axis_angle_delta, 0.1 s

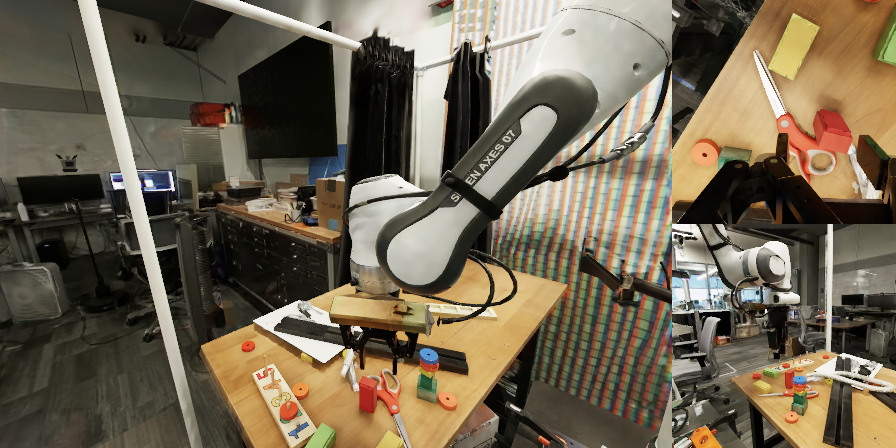R 390 145 134, -2 -1 -100, 84 55 -2, 51. Camera 114 478 511, 73 -64 -24, -66 -75 -3

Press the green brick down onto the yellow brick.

position: 1.5 4.0 -1.3; rotation: 0.14 -0.12 -0.98 4.9; gripper: 5.1
